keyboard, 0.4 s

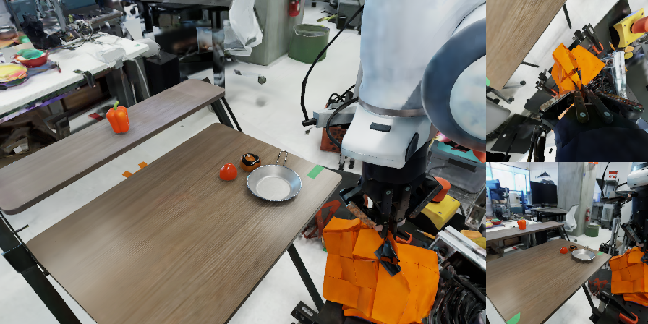R 209 386 321, 16 98 -10, 98 -14 13, 10. Camera 586, 0 62 78, 100 0 0

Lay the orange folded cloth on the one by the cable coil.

> d48 f45 w7 k3 l5 x10
